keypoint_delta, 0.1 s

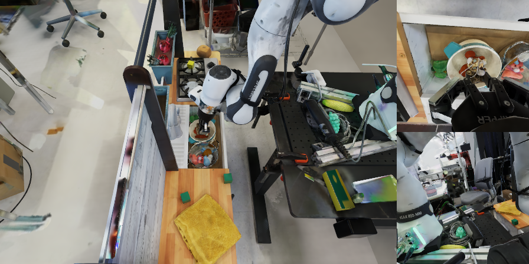R 12 836 547, -17 98 0, 6 1 -100, 37. Camera 815, 0 84 54, 100 0 0

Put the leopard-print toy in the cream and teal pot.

R498500497502500462497499535
